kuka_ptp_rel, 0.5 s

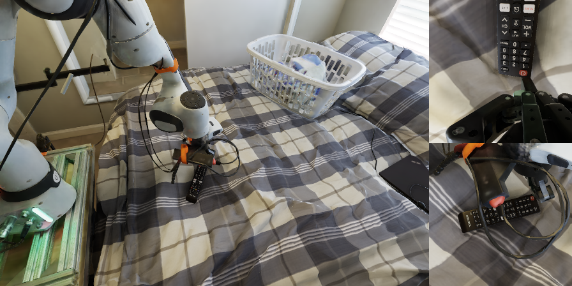R joints 1 30 8 -136 40 172 -90, 494 59 101, 9 17 -98, -86 52 1, 0. Camera 340 -493 779, 26 66 -71, 94 -33 3

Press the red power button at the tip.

PTP_REL {A1 0.80, A2 -0.01, A3 -0.65, A4 0.14, A5 1.52, A6 -0.22, A7 -1.22}
GRIP(0.1)
